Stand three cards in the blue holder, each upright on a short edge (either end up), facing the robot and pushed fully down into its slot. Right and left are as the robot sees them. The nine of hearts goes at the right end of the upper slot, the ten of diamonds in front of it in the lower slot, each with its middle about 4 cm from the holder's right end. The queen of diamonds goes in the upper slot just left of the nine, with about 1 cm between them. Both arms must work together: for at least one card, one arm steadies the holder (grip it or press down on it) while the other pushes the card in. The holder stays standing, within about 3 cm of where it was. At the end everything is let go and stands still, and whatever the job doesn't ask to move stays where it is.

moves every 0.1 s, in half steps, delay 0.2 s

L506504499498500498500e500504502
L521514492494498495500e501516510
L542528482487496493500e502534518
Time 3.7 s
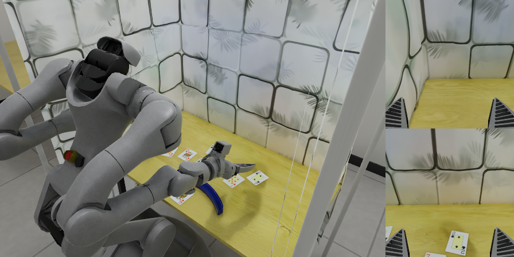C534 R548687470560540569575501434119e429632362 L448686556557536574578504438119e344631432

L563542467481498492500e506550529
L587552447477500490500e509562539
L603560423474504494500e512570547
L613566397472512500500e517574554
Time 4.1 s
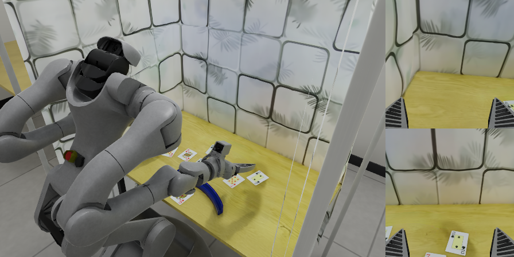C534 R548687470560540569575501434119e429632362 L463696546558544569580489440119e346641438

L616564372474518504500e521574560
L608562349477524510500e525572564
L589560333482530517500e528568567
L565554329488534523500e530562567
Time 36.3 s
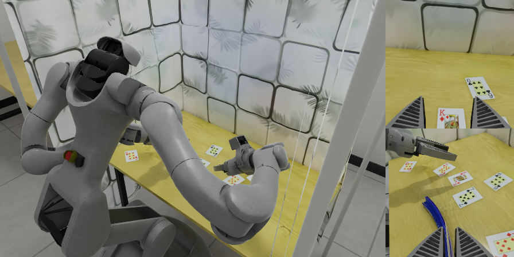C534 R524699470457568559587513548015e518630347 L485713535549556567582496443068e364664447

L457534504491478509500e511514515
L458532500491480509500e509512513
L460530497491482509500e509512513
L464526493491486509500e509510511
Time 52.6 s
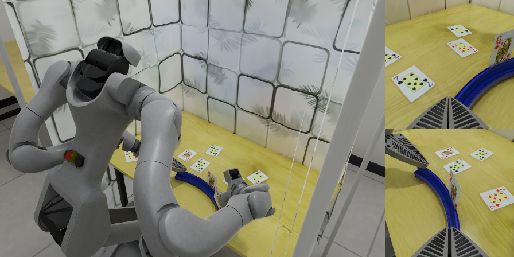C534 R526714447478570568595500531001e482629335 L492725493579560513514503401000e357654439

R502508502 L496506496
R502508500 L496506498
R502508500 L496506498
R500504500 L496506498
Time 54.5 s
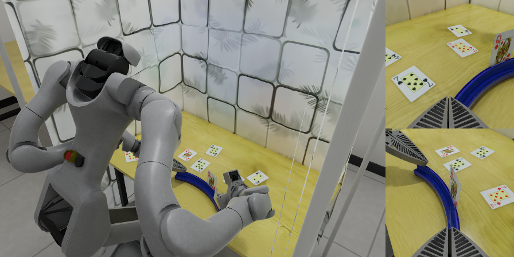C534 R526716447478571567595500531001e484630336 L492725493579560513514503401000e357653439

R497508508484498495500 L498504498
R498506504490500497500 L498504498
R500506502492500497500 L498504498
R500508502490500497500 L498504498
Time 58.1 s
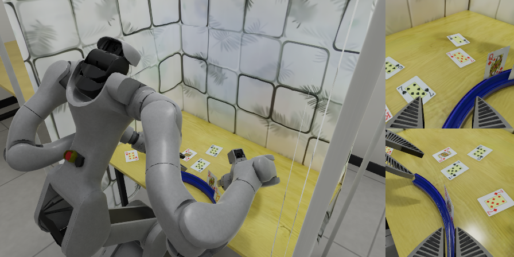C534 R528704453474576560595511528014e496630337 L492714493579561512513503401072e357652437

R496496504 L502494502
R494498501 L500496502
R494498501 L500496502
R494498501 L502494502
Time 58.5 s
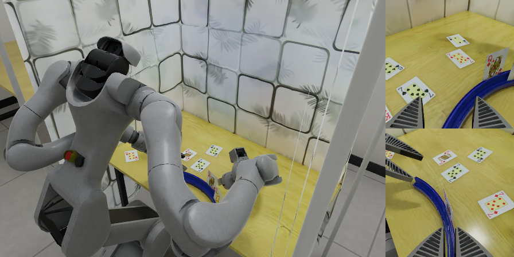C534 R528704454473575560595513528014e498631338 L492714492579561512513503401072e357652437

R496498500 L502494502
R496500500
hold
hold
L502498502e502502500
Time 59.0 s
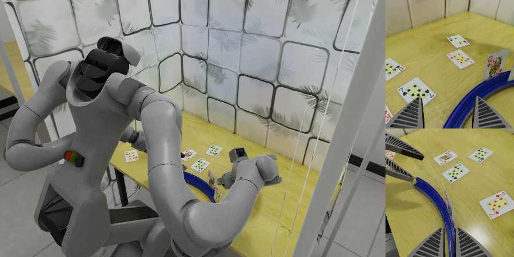C534 R527704454472575560595513528014e498631338 L492713493579560512513503401072e357652437

L503496510500496498500e500500500
L506490521502490496500e498496498
L508486529503486494500e494492497
L505482535503482490500e492490497
L502480544503478490500e488486495
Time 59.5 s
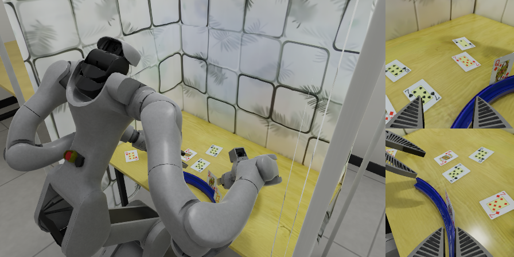C534 R527704454472575560595513528014e498631338 L493711497579559518520504402072e356651437

L496480550503474490500e490486495
L491480557501470490500e488484495
L481482559499466490500e488484495
L468486563499462490500e486480495
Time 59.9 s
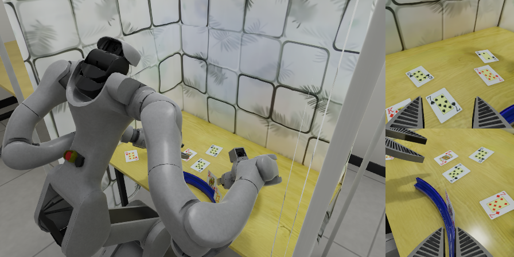C534 R527704454472575560595513528014e498631338 L491706510577551538542503410072e354648436

L454492562499460492500e484480495
L438500561494458495500e486480495
L425510558492456497500e486480495
L413516553492454499500e486480495
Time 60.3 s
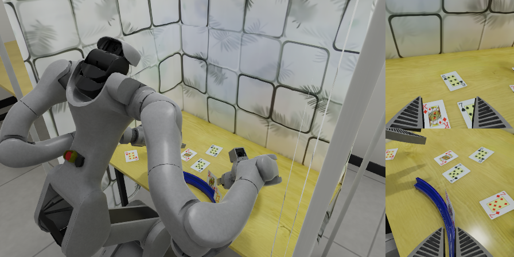C534 R527704454472575560595513528014e498631338 L482705522567549556565499424072e352645435

L402524542490454501500e486480495
L395534529488454503500e488480495
L390540519485456507500e488482497
L387542504485458509500e490482497
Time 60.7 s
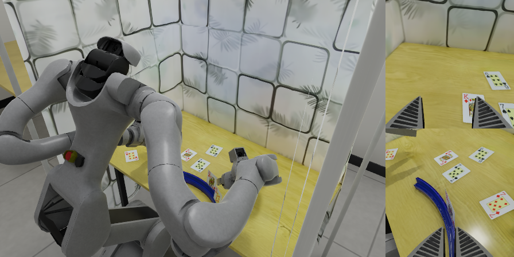C534 R527704454472575560595513528014e498631338 L462709532544554572587495451072e349641434

L390542494485460509500e490482497
L397542483485464509500e490484497
L406538478485468509500e492486497
L418532475487474509500e492486497
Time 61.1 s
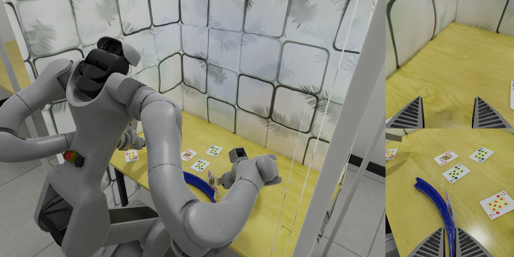C534 R527704454472575560595513528014e498631338 L437719531515565574598498482072e347638433

L434526476489480509500e494490499
L450520478491484507500e496492500
L471512485496490504500e498494500
L491506493e498496500
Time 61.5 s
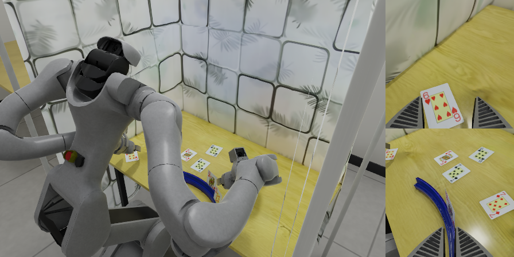C534 R527704454472575560595513528014e498631338 L424724527501571571600504495072e346636433

L498502498
hold
hold
hold
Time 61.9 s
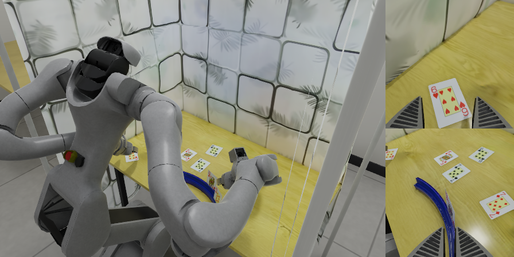C534 R527704454472575560595513528014e498631338 L424724526500571571600504496072e348637432

L499516516498494498500
L499528534498488498500
L502532542500486500500e571542468
L502532544500486500500e579542467
L500532528500490500500
Re500500500 L503516512e513520507
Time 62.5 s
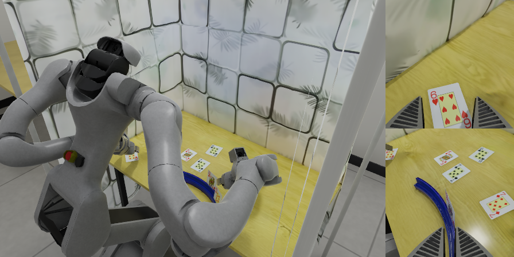C534 R527704454472575560595513528014e498631338 L423731534494571570600503505072e355643430

L501516506
L501516508
L501516508
L502510502
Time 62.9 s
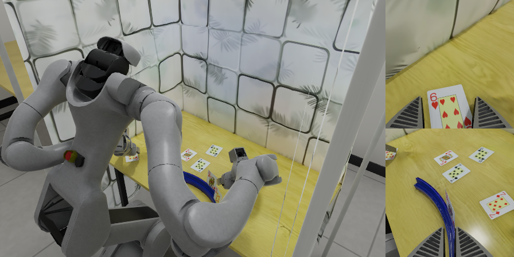C534 R527704454472575560595513528014e498631338 L423734536493571570600504506072e358646430

L502508496
Re500500500 L502504496e497504506
L502504496
L503508494
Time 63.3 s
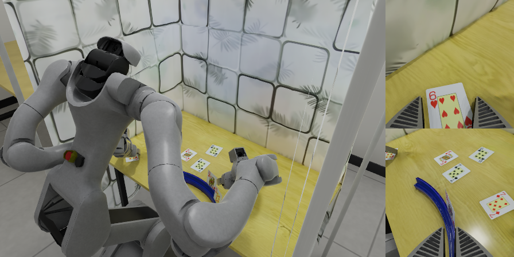C534 R527704454472575560595513528014e498631338 L423735536493571570600503506072e359647430

L502506496498500500495
L502506496498500500495e509498493
L502506496498500500494e509498493
L502506496498500500494
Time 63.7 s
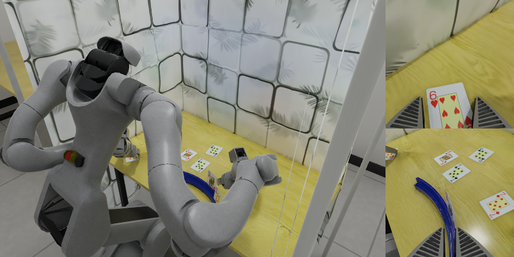C534 R527704454472575560595513528014e498631338 L423735536493571570600503507069e358647431

L503506494498502500494
L503506494498502500494
L505506494498502500494
L505506494498502500494
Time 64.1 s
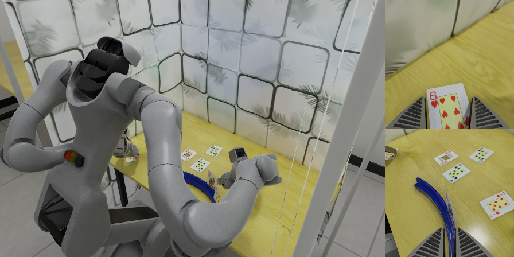C534 R527704454472575560595513528014e498631338 L423735536493571570600503507060e359647430

L505506494
L505504494
L505504494
L505504494
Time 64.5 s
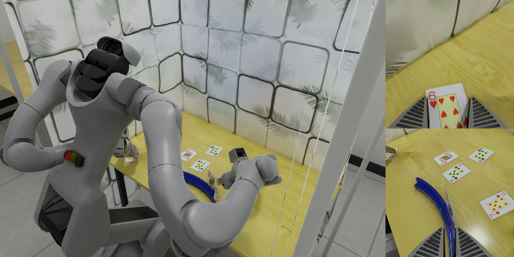C534 R527704454472575560595513528014e498631338 L423735536493571570600503507056e358646430

L504500498
L502494502
L504496502500510500500
L504496504500520500500
L502500500500524500500
L502500498500524500500e461470511
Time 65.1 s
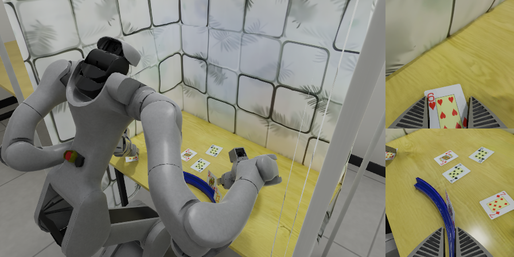C534 R527704454472575560595513528014e498631338 L424735536498571570600503499056e356645431

L504500498500524500500e463472513
L502500498500524502500
L504500498500524502500
L504500498500524500500
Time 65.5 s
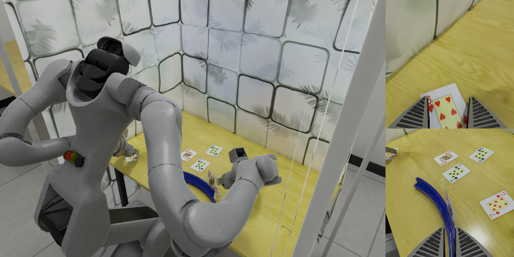C534 R527704454472575560595513528014e498631338 L425735536510571570598503482056e347640435

L502500498500514500516
L500502498500504500516
L500488500500502500510
L500474500
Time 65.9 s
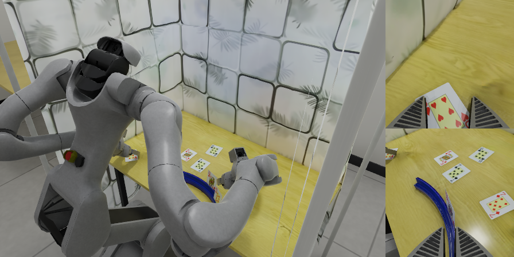C534 R527704454472575560595513528014e498631338 L425734536517571568596503472070e342636438

L497474488502490500500
L494482477502482500500
L492484481504482498500
L493492491502488500500
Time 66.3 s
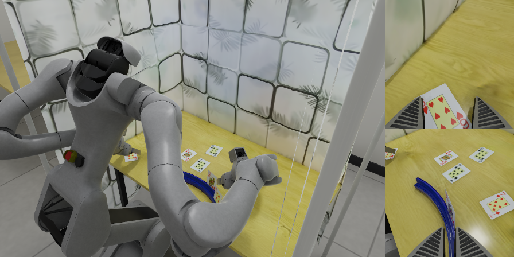C534 R527704454472575560595513528014e498631338 L426731533514571569597503477071e343635436

L493494491502490500500
L495492490502490500500
L493492491502490500500
L495492494502492500500
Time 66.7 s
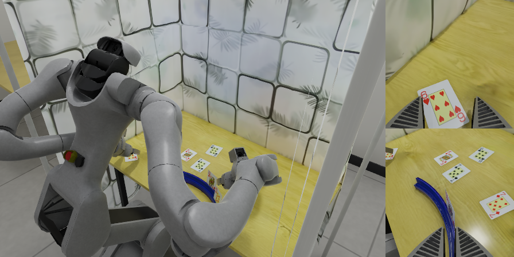C534 R527704454472575560595513528014e498631338 L425729530509570571599503485071e346634432

L495494494504492500500
L495494494504492500500
L495494494502492500500
L494494495502494500500e520492478
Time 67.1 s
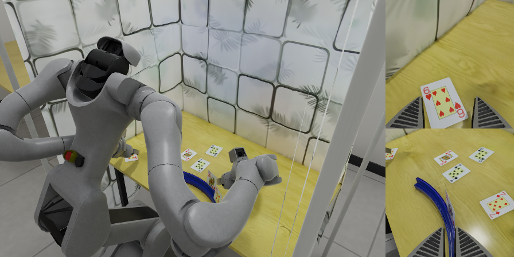C534 R527704454472575560595513528014e498631338 L425728528506569572599503490071e348634430

L496496500e516494481
L496500502
hold
hold
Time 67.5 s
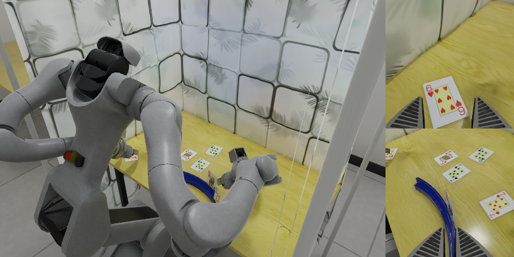C534 R527704454472575560595513528014e498631338 L424728527504569572600503492071e351634427

hold
L494508524498494500500
L491516539498488500500
L497516538498488500500
L497516532498490500500
L498512518
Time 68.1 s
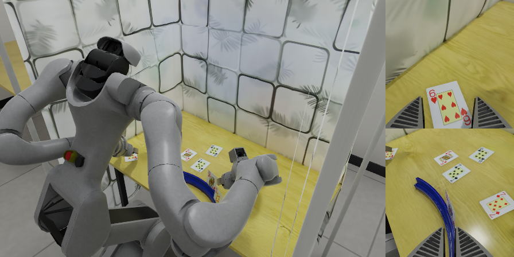C534 R527704454472575560595513528014e498631338 L422730534499569572600503499071e354638427

L501514508
L502518504
L502514502e495512514
L502512502e493512513
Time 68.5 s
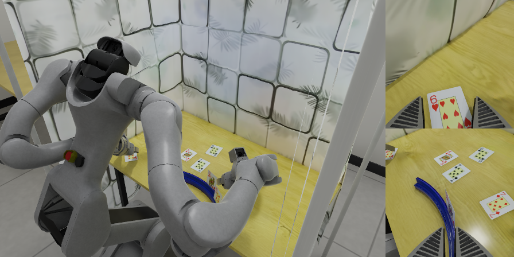C534 R527704454472575560595513528014e498631338 L422733536497570572600503501071e356642428

L501510506
L502508504
L502506500
L500506496
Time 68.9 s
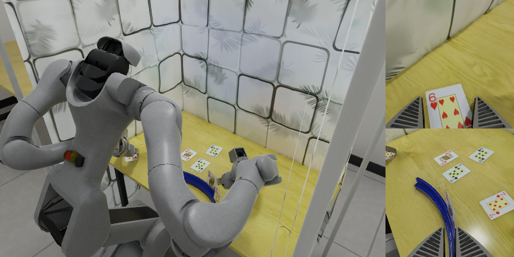C534 R527704454472575560595513528014e498631338 L422735536497570571600504500071e356643429

L501506494
L501508494
L503506494
L503506494
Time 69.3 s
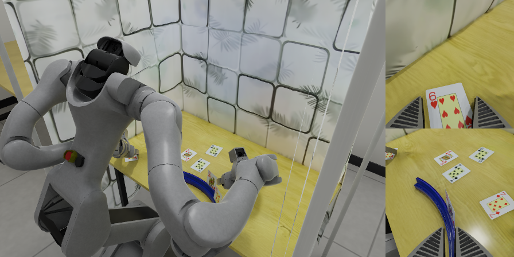C534 R527704454472575560595513528014e498631338 L422735536497569572600503501071e356643429

L501506494
L501504494
L503504494
L503506494
L500504496
L500504496
L500504496
L500504496
L500504496
L500504496
L500504496
L500504496498500500495
L500504496498500500495
L502504496498500500494
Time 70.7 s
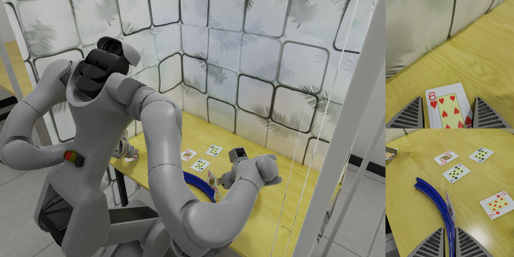C534 R527704454472575560595513528014e498631338 L422735536497569572600503501070e356643429

L502504496498502500494
L503504494498502500494
L503502494498500500494
L503502494498500500494
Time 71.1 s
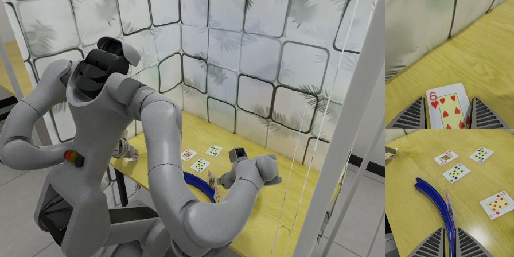C534 R527704454472575560595513528014e498631338 L422735536497569572600503501063e356643429

L502500496498500500494
L502502498500500500494
hold
hold
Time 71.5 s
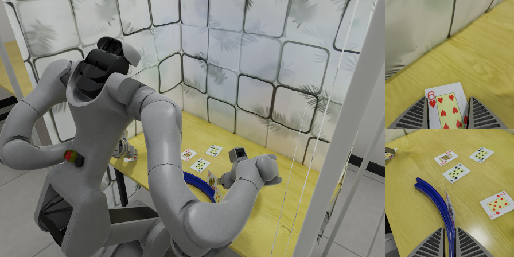C534 R527704454472575560595513528014e498631338 L422735536497570572600503501056e356643429

hold
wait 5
L500500500498508500500
L500498500498518500500
L500500500500522500500
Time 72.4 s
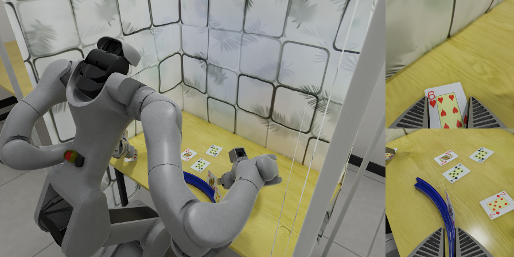C534 R527704454472575560595513528014e498631338 L422735536499570572600503499055e355642430

L500500500500520500500
L500500500500500500500
L500500500500500500500
L514498497
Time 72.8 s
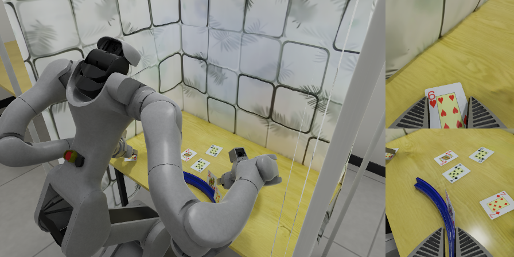C534 R527704454472575560595513528014e498631338 L422735536505570571600503490055e350640432

L512500497
L508500499
L504500500
L504500500
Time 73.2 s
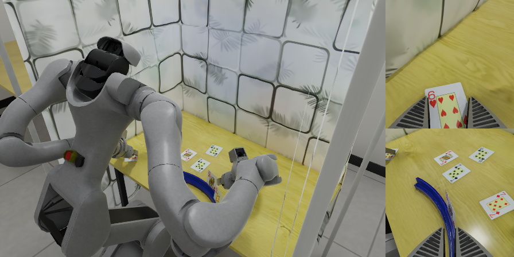C534 R527704454472575560595513528014e498631338 L423735536505570571599503490055e350640432

L504500500
L504500500500510500500
L504498500500518502500
L500500500500500500500
L500500500500500500500
L501500506
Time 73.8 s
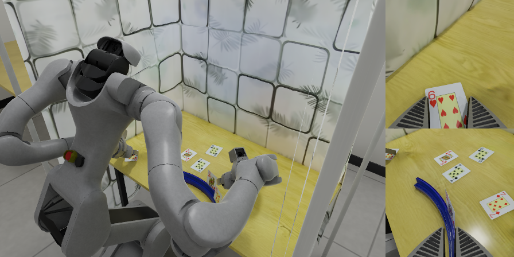C534 R527704454472575560595513528014e498631338 L424735535507570571599503487055e349639433

L503510508502506500500
L502508504e500504504
L502512504e502508502
L501512506e504508504
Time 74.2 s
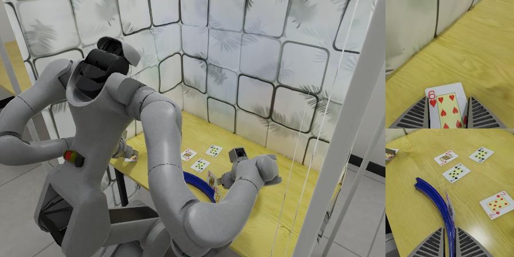C534 R527704454472575560595513528014e498631338 L424735535508570571599502486055e349639433

L499508506
L500508502
L498508502
L498506502
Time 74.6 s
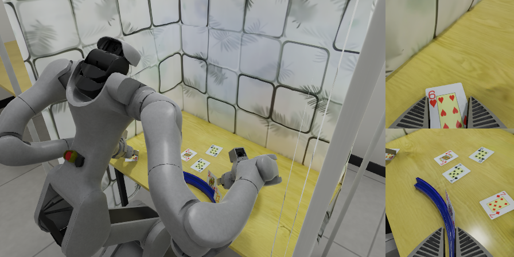C534 R527704454472575560595513528014e498631338 L424735535508570571599503486055e348639433

L498502502500502502500
L498502500500508502500
L498502500500514502500
L500500500500500500500
L500500500500500500500
L502500504
L498498502
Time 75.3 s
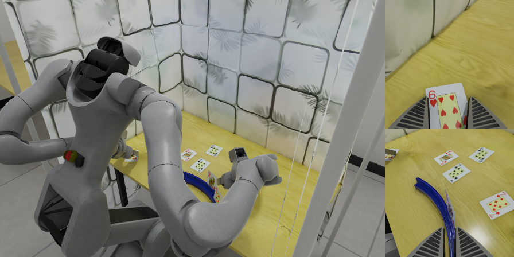C534 R527704454472575560595513528014e498631338 L425735535510570571599503484055e347638434

L497498506
L498498504e498498502
hold
hold
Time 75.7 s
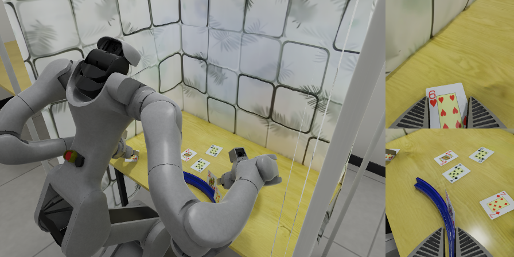C534 R527704454472575560595513528014e498631338 L425735535511570571598503482055e347638434

L500498504500500500517
L500496504500500500517
L496484504502500500511
L496470504
